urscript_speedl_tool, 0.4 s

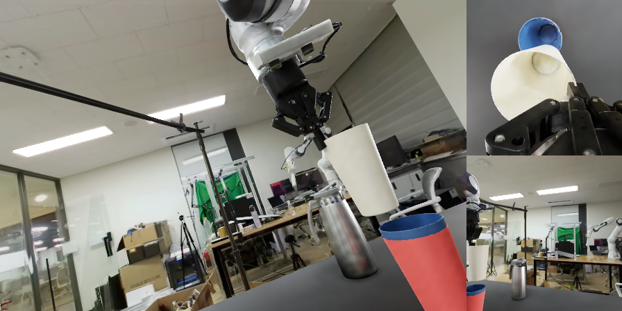R 194 -60 412, 15 99 0, -99 15 5, 3. Camera 272, 7 -21 97, 95 32 0

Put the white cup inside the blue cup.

speedl(in_tool([0.022, -0.021, 0.009, -0.01, 0.00, 0.00]), a=5)
rq_move(254)
